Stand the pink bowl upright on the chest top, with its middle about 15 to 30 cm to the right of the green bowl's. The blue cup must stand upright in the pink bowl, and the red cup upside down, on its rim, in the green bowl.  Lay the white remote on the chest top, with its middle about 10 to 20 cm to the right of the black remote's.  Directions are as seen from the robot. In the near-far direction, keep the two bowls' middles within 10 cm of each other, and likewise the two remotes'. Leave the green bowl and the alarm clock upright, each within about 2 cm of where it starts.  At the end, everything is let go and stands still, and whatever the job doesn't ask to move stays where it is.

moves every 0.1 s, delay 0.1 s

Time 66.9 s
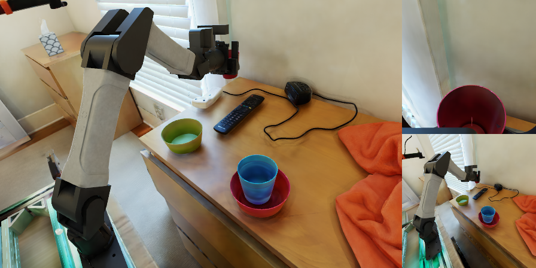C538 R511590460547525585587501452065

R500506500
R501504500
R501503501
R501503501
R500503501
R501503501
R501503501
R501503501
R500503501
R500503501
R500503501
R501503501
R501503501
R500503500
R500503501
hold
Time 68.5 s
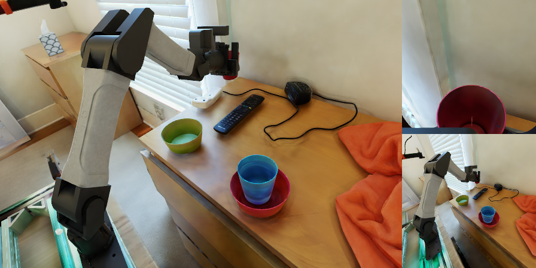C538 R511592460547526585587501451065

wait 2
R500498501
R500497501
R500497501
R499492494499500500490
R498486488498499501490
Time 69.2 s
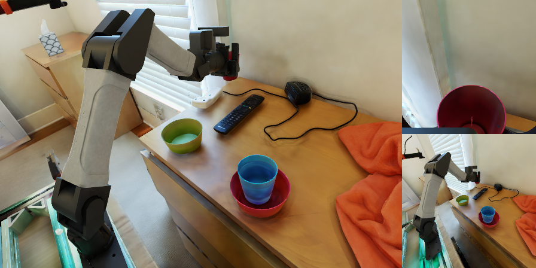C538 R511592460547526585587501451065

R494480471494500504490
R488475456489501508490
R484475432480504516490
R484479417473507523490
R480491406468509528490
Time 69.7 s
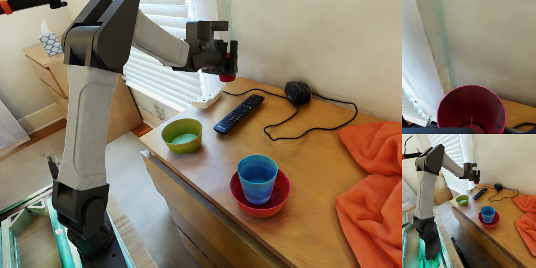C538 R508587449546539580586501449065

R475506398463510532490
R470515397461509534490
R466513396461509535490
R465506395462509535490
R464497395463510534490
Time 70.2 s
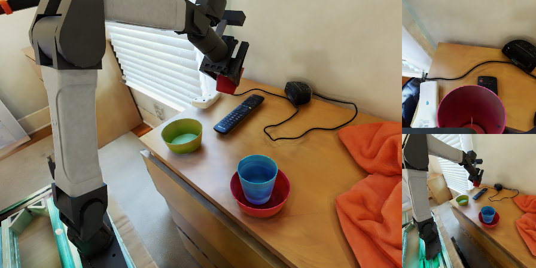C538 R506586417536579550577505437065

R465492397464510533490
R464495399464510534490
R467504406464509534490
R470511412464509534490
R476519434474505525490
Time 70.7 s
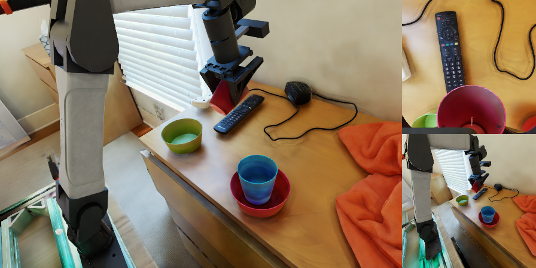C538 R503583385511599513565503424065

R482522453485502515490
R485524470492499508490
R488527480496499505490
R494525487
R498526489500499500490
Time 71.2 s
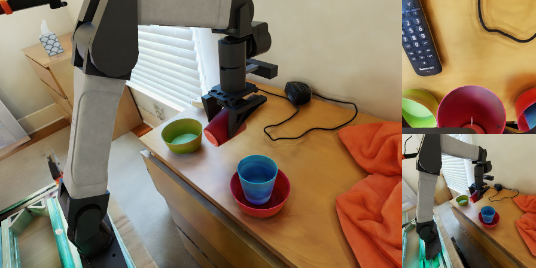C538 R497596371492599494562500421065

R499527489
R498528489500499500490
R497523490499500501490
R497518491
R497512492
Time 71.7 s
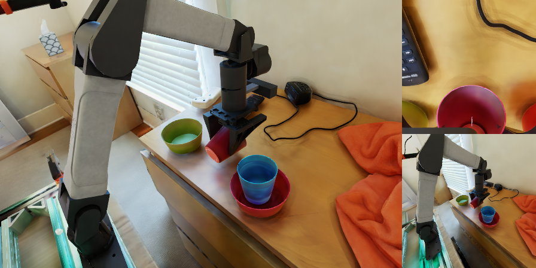C538 R497605369492600494562500421065

R495510491498500503490
R493507490498499504490
R493505490497499504490
R493504491498499503490
R492503491498500503490
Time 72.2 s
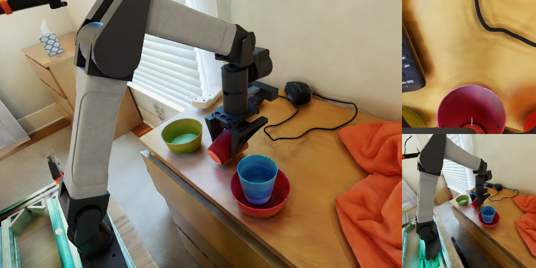C538 R498607369493600495562500421065

R492503491498500503514
R493501492498500503510
R496499495499500502509
R497498497
R498499498
